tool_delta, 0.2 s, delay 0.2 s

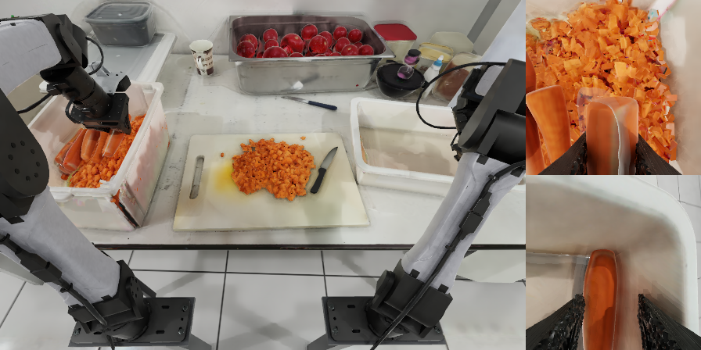R 537 501 377, 46 76 -46, -12 -46 -88, 45. L -321 415 448, 3 96 29, 100 -2 -3, 28. Camera 562, 1 79 61, 100 -1 0

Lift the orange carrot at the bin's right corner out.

R492490518502501501501 L504498509501502500472
